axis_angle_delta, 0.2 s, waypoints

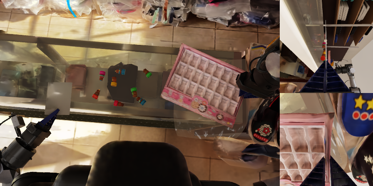R 321 -391 55, -8 3 -100, -40 -92 0, 12. L 247 291 31, 83 -56 -3, 4 1 100, 2. Camera 155 -24 875, 20 1 -98, 3 -100 0

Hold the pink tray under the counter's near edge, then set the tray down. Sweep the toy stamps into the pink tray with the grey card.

right position: -1.5 0.0 -0.1; rotation: 0.01 0.00 1.00 2.0; gripper: 0.0
left position: 0.6 -0.4 0.8; rotation: 0.04 0.21 -0.98 2.6; gripper: 0.0
